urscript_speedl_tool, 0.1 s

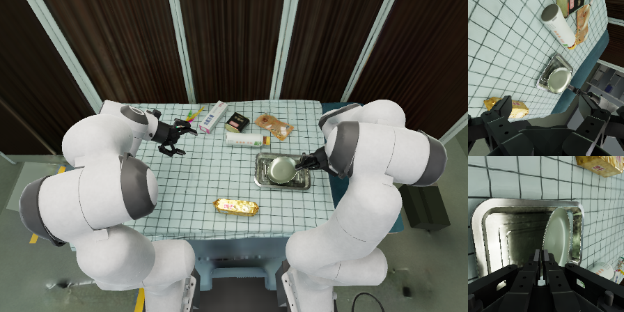R 273 1044 587, -63 77 4, -77 -63 8, 3. L -173 885 602, 74 67 8, 55 -67 50, 85. Camera 1123, 0 85 52, 100 1 0

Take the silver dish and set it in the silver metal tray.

speedl(in_tool([0.002, -0.045, 0.056, 0.00, 0.00, 0.00]), a=5) # right
rq_move(255) # right
speedl(in_tool([0.000, 0.000, 0.000, 0.00, 0.00, 0.00]), a=5) # left
rq_move(0) # left
